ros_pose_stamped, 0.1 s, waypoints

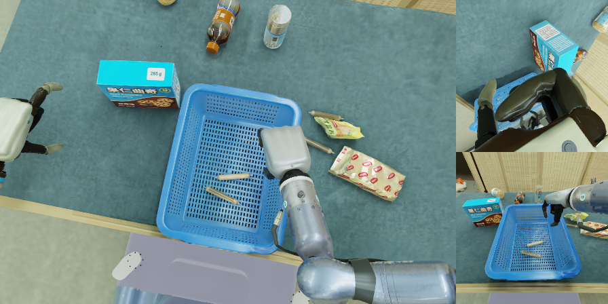R 385 -55 119, -16 45 -88, 94 35 2, 44, tips -32 96 117, -48 131 135, -43 83 84, -52 90 63, -65 85 49. L 360 367 181, 46 -52 -72, 86 4 52, 106, tips 14 67 141, 28 160 148, 27 82 90, 50 87 92, 55 81 62. Camera 223 10 805, 22 2 -97, 21 -98 3
right_pose: {position: {x: 0.3854, y: -0.0553, z: 0.1189}, orientation: {x: -0.550, y: -0.797, z: -0.147, w: 0.199}}
right_gripper: {position: 0.0445}
right_thumb: {thumb_x: -0.0316, thumb_y: 0.0957, thumb_z: 0.1165}
right_index: {index_x: -0.0478, index_y: 0.1310, index_z: 0.1351}
right_middle: {middle_x: -0.0431, middle_y: 0.0833, middle_z: 0.0838}
right_ring: {ring_x: -0.0524, ring_y: 0.0897, ring_z: 0.0634}
right_little: {little_x: -0.0648, little_y: 0.0852, little_z: 0.0494}
left_pose: {position: {x: 0.3597, y: 0.3673, z: 0.1809}, orientation: {x: 0.692, y: 0.618, z: -0.001, w: 0.374}}
left_gripper: {position: 0.1060}
left_thumb: {thumb_x: 0.0141, thumb_y: 0.0666, thumb_z: 0.1407}
left_index: {index_x: 0.0284, index_y: 0.1601, index_z: 0.1480}
left_middle: {middle_x: 0.0273, middle_y: 0.0815, middle_z: 0.0902}
left_ring: {ring_x: 0.0499, ring_y: 0.0867, ring_z: 0.0917}
left_little: {little_x: 0.0547, little_y: 0.0806, little_z: 0.0623}

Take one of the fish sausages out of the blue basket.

right_pose: {position: {x: 0.3739, y: -0.0232, z: 0.0737}, orientation: {x: -0.517, y: -0.817, z: -0.139, w: 0.215}}
right_gripper: {position: 0.0395}
right_thumb: {thumb_x: -0.0312, thumb_y: 0.0964, thumb_z: 0.1157}
right_index: {index_x: -0.0478, index_y: 0.1299, index_z: 0.1349}
